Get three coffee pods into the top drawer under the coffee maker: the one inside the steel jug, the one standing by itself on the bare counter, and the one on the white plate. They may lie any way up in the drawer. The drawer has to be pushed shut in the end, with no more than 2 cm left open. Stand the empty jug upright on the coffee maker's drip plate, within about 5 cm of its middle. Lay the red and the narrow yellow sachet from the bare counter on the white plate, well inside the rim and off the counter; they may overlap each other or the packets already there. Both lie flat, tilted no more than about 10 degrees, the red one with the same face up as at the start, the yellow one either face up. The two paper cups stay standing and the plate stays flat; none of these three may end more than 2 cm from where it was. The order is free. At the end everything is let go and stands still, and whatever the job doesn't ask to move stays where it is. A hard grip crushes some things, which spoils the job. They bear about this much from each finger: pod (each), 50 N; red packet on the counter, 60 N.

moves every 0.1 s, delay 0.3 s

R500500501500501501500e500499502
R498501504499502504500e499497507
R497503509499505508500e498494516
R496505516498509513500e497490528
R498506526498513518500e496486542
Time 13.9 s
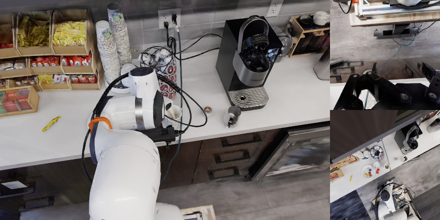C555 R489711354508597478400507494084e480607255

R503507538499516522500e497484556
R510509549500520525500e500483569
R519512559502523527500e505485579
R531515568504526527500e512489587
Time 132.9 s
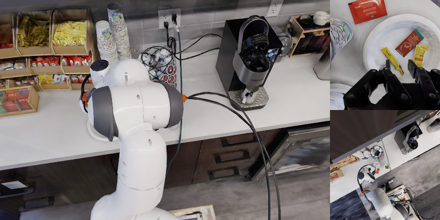C555 R436751422497600505420501440039e482617334

R523495481503528502517
R522496483503528501509
R522497484504528501517
R522499486504528500509
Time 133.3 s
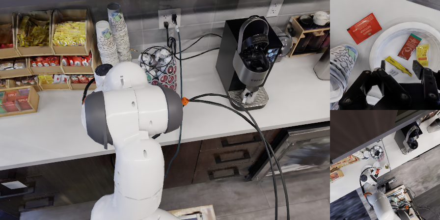C555 R442749418497600509407500464057e481613328

R522500487504528500515
R522502489504527499508
R522504491504527499508
R522505493504527499500
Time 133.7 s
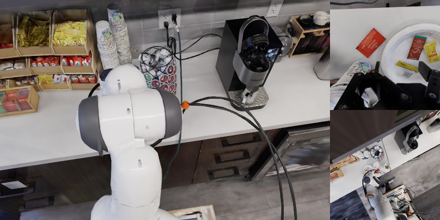C555 R449749414499599512400500492076e480610323

R521507495504526500500
R521509496503526500500
R520511498503526499500
R517512499503524499500
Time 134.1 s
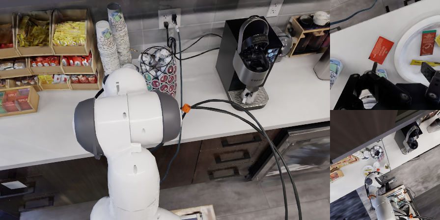C555 R456750412504599515402501521084e480609321

R511511500503518500500
R506513501502513500500
R504514502501509501500
R503516503501507501500
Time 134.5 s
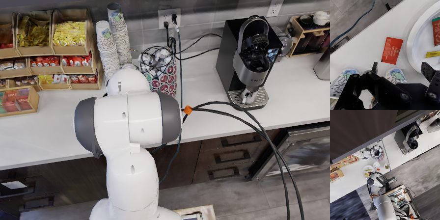C555 R463751411509598516411501545084e480609321

R502517504500506501500
R502517505500505501500
R502517506500505500500
R501516507500504500500
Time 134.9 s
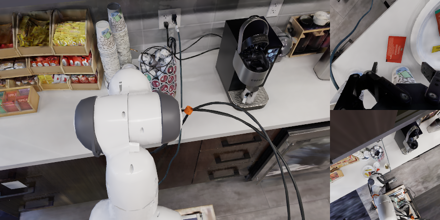C555 R466753411511598517416500555084e480609321

R499513508
R497512508
R496510508
R497509507
